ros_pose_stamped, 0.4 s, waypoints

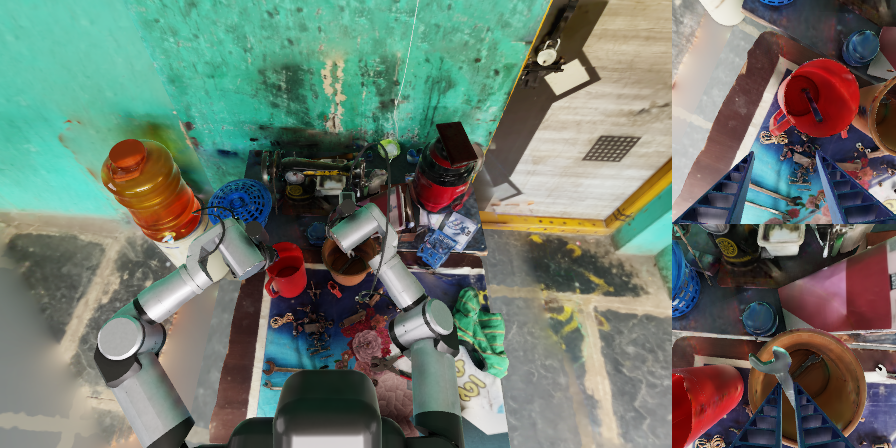R 612 -63 251, 50 12 -86, 7 -99 -10, 13. L 484 172 293, 31 3 -95, 39 -91 10, 59. Camera 33 -45 1310, 50 1 -87, -1 -100 -1
right_pose: {position: {x: 0.6120, y: -0.0631, z: 0.2505}, orientation: {x: -0.964, y: -0.020, z: -0.260, w: 0.058}}
right_gripper: {position: 0.0129}
left_pose: {position: {x: 0.4836, y: 0.1718, z: 0.2934}, orientation: {x: 0.966, y: 0.207, z: 0.155, w: 0.019}}
left_gripper: {position: 0.0593}

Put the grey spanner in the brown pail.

right_pose: {position: {x: 0.6116, y: -0.0635, z: 0.1535}, orientation: {x: -0.964, y: -0.021, z: -0.260, w: 0.056}}
right_gripper: {position: 0.0000}
left_pose: {position: {x: 0.4836, y: 0.1721, z: 0.2932}, orientation: {x: 0.966, y: 0.207, z: 0.155, w: 0.019}}
left_gripper: {position: 0.0595}
